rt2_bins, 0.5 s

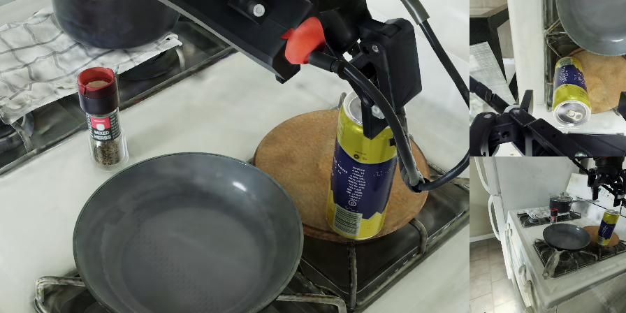R 623 -169 236, 19 -9 -98, 21 98 -5, 88. Camera 234 -371 597, 57 43 -69, 60 -80 0

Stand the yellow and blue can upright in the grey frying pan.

0 141 127 126 130 122 124 0
